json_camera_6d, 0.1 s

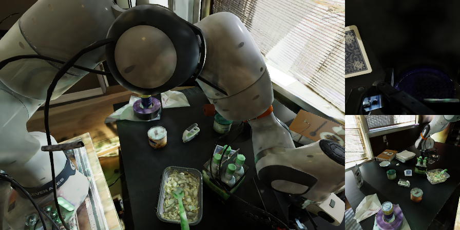R 339 338 583, 1 77 64, -3 -64 77, 88. Camera 641, -1 -76 -65
{"arm": {"position": [0.339, 0.338, 0.583], "rotation": [-0.999, 0.025, -0.021, -0.032, -0.642, 0.766], "gripper": 0.088}}

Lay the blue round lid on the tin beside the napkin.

{"arm": {"position": [0.347, 0.341, 0.584], "rotation": [-1.000, 0.019, -0.018, -0.026, -0.645, 0.763], "gripper": 0.088}}
